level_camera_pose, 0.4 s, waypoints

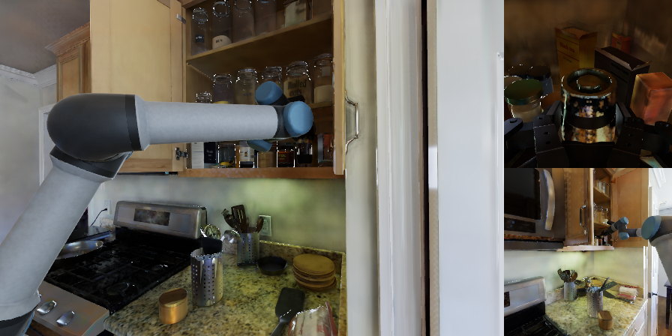R 207 -116 806, 56 34 75, 80 0 -60, 51. Camera 518, 0 0 100, 100 1 0
R552471451556534575580500440051

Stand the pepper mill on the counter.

R530466425557534575580501439011
